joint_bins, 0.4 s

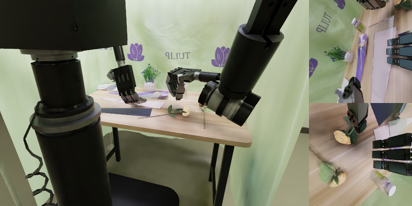R joints 113 -83 -50 -59 71 74 -112, 504 -195 86, 5 -8 -100, -94 -33 -2, 49, tips -111 -61 134, -112 -117 135, -88 -136 135, -66 -156 128. L joints 30 94 76 32 2 -102 -13, 536 102 105, 96 0 -27, -16 -81 -56, 114, tips -111 41 144, -161 174 130, -134 194 129, -109 215 122. Camera -374 -331 408, 88 27 -38, 29 -96 0

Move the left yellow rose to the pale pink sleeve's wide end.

131 126 154 133 105 172 120 109 128 128 128 128 128 128 128 128 128 128 128 128 128 128 128 128 128 128 128 255 128 128 128 128 128 128 128 128 128 128 128 128
